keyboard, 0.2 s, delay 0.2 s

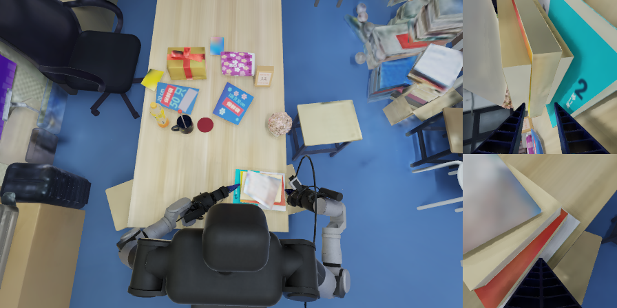R 275 1310 225, -48 77 42, 75 11 65, 0. L 36 1313 244, 86 29 41, -27 96 -13, 41. Camera 1370, 0 95 30, 100 0 0

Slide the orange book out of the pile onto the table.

R> a5 r1
